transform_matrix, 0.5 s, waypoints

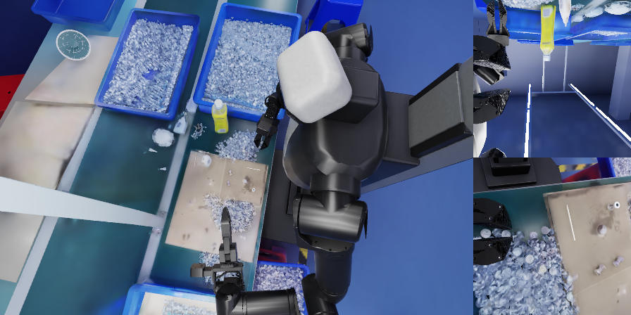R 160 -98 7, 10 42 -90, 97 -25 -1, 10. L 246 231 214, 26 -94 23, -1 24 97, 27. Camera 192 299 1047, 6 -30 -95, -98 -19 0
right matrix: 0.229 0.968 0.103 0.160 0.872 -0.252 0.421 -0.098 0.433 -0.006 -0.901 0.007; gripper: 0.010
left matrix: 0.965 -0.010 0.261 0.246 0.256 0.239 -0.937 0.231 -0.052 0.971 0.233 0.214; gripper: 0.027

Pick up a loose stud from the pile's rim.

right matrix: 0.240 0.965 0.106 0.162 0.873 -0.262 0.410 -0.102 0.424 -0.006 -0.906 0.004; gripper: 0.000
left matrix: 0.965 -0.011 0.261 0.246 0.256 0.238 -0.937 0.231 -0.052 0.971 0.233 0.214; gripper: 0.028
